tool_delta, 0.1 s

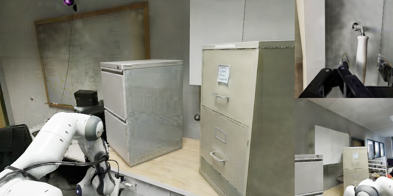R -178 840 1105, 60 42 68, -22 91 -36, 51. Camera 753, -1 24 97, 100 4 0

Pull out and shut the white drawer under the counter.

R499499499500500499500
